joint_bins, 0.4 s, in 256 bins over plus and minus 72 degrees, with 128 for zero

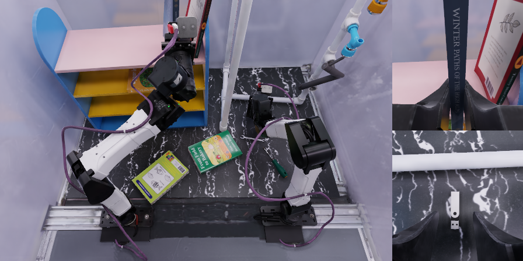R joints 15 106 50 24 22 13, 465 -241 54, 86 -16 -48, -17 -98 1, 46. L joints -52 91 102 13 -57 28, 368 86 529, 96 13 23, 16 -98 -12, 16. Camera -181 18 963, 51 2 -86, 0 -100 -3

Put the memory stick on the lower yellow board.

129 137 125 139 130 129 116 137 137 135 124 141 119 0
